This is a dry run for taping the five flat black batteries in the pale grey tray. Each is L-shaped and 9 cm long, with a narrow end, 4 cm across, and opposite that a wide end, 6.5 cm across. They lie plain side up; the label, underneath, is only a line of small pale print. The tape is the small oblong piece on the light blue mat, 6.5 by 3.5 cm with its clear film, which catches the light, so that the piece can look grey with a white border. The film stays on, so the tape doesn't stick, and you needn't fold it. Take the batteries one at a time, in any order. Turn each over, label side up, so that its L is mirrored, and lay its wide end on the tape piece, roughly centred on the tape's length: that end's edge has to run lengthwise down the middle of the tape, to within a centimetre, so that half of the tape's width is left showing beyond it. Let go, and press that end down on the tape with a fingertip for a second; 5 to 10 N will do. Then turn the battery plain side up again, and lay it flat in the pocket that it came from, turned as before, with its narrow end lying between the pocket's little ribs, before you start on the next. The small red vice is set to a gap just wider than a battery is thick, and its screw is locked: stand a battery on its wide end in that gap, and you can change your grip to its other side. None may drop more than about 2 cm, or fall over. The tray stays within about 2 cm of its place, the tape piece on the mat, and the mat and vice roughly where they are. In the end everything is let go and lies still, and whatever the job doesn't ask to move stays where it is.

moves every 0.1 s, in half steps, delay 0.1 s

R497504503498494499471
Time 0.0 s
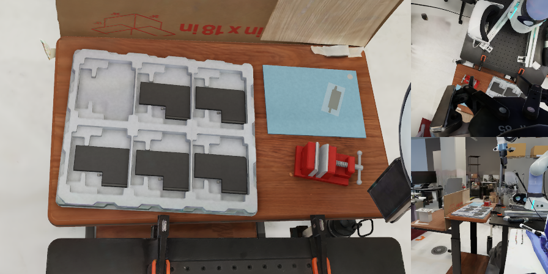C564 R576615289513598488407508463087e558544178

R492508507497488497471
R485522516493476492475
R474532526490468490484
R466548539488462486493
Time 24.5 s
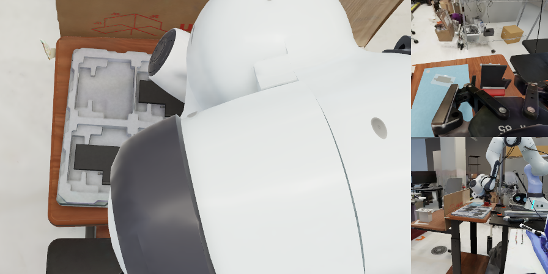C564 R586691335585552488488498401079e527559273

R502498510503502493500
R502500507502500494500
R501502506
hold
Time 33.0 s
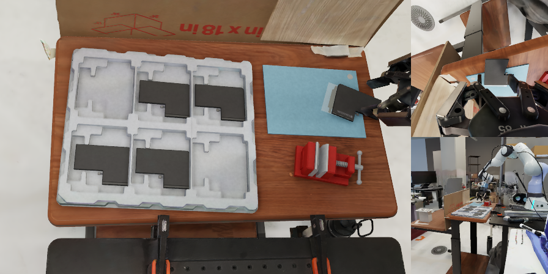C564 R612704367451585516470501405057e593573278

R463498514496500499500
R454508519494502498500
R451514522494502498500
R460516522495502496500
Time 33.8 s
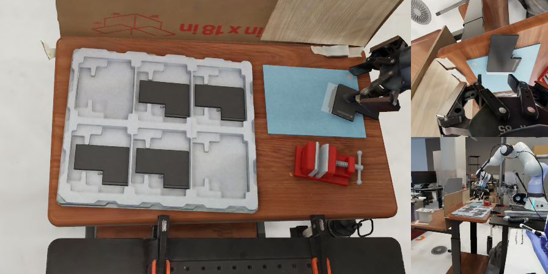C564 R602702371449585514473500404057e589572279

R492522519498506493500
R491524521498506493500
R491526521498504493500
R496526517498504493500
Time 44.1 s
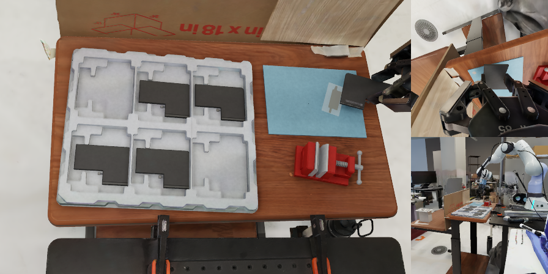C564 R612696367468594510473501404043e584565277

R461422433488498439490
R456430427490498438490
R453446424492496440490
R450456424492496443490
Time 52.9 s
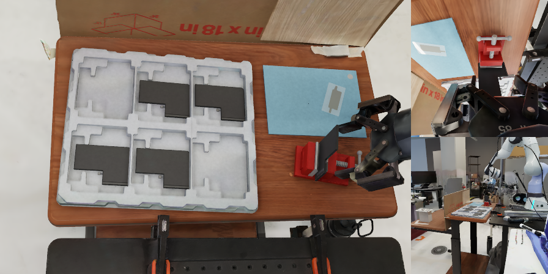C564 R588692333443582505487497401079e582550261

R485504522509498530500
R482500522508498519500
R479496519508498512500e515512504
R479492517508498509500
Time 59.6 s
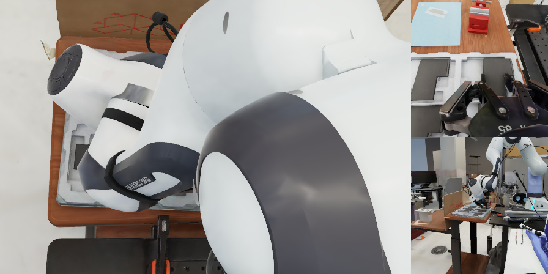C564 R542705327568573494497494400044e537558275

R505494517509496495490
R503494512508498496490
R502496507
R500498503
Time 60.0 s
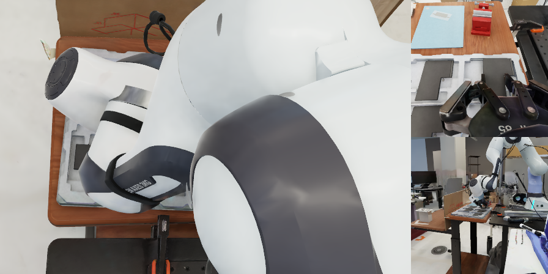C564 R542704329569572497498498400044e536558275

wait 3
R500498500
R499498502
R499498504
R498500509
R498502509
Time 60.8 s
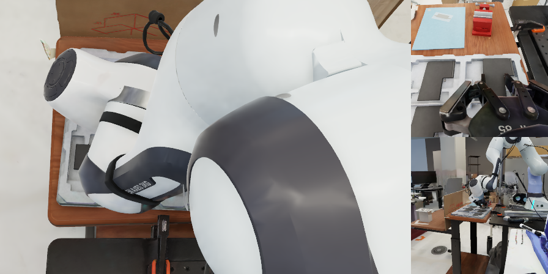C564 R542704330570572498498499400044e536558275

R498506509
R499514504
R500520503
R499520502
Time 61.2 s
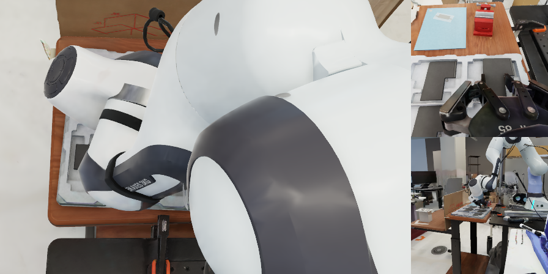C564 R542704331570572498498499400044e536558275

R499520502
R499518502
R497514503
R496510502
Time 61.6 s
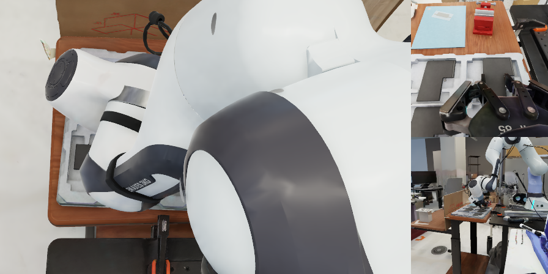C564 R543706330570571498498499400044e536559276

R496508502
R496508502
R496508502
R496508502
R496506502
R496506502
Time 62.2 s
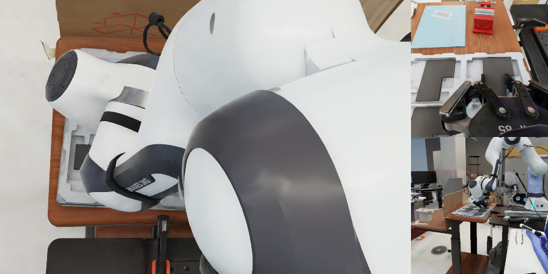C564 R542707330570572498498499400044e536560277

R499504502
hold
hold
hold
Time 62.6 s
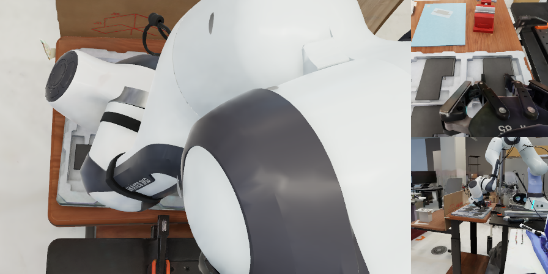C564 R542707331569572498498499400044e536560277

hold
hold
R500498500500500500514
R500498500500500500514
R500496500500500500514
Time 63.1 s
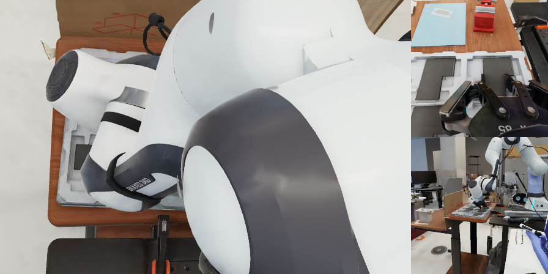C564 R542707331569572498498499400047e536560277

R500494500499500502508
R501480498
R501468498
R502458501
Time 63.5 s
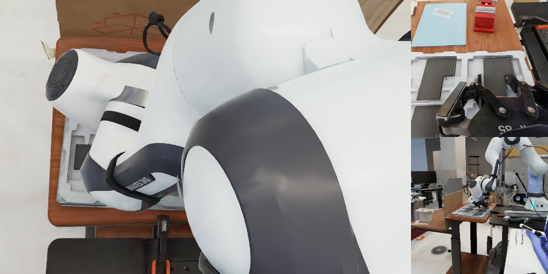C564 R542707331569572498498499400058e536560277

R502450501
R503458512
R505466522
R508476545494500501500
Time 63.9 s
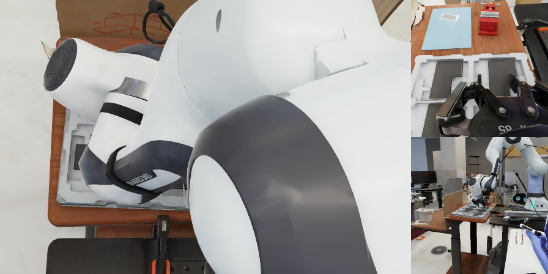C564 R541702335569573501499502400058e536558275

R510484564493500502500
R510492554492502501500
R508500563492502501500
R506506569490502500500
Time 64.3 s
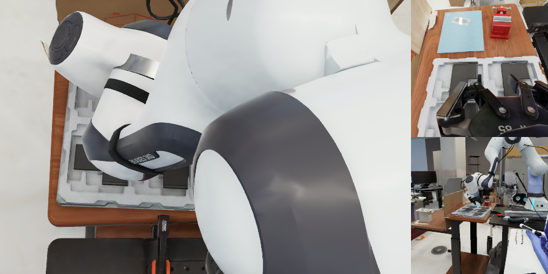C564 R542699344568573503500504400058e537559276

R503508569489502501500
R502510574489504501500
R502510568489504501500
R501512550489504501500
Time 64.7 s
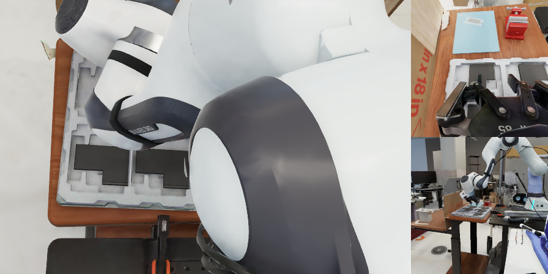C564 R543699356568574504501504400058e537563280

R501512537489504501500
R500514528488504503500
R500516516488504503500
R501520506489504501500
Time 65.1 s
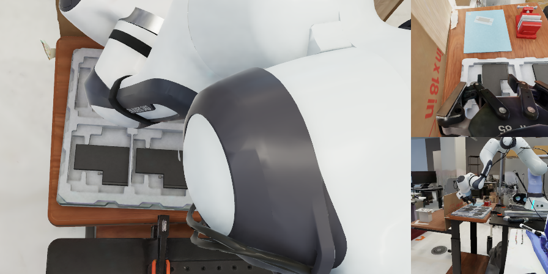C564 R543700363567574504501504400058e537567283

R501526496489504501500
R500530490489504501500
R502530488489504501500
R500522490490504502500
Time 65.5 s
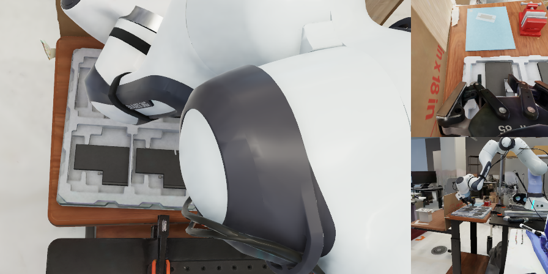C564 R543703365567574503501504400058e536570285

R501520493492504501500
R501520493492504501500
R501520493493504502500
R499520492493504502500
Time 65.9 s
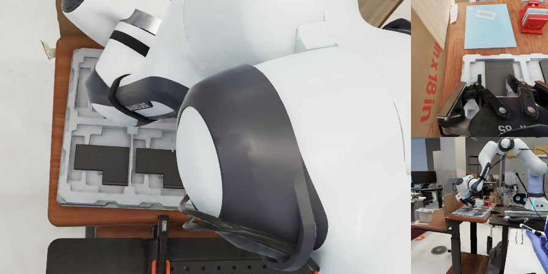C564 R543705365568574503501503400058e536572286

R499518492493504502500
R498514493493504502500
R498512493493504502500
R498510493493504502500
